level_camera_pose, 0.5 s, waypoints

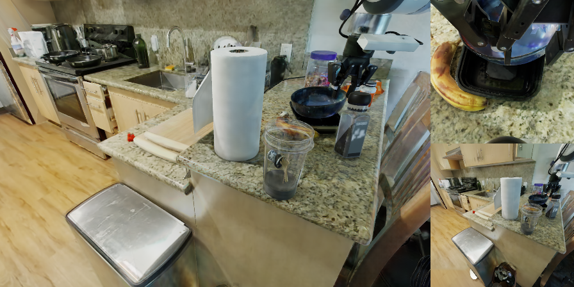R 386 247 675, -7 100 1, 99 7 7, 43. Camera 378, -1 52 85, 100 2 0
R597562419493600501599507507043

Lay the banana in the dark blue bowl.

R576565411503600500590497544042
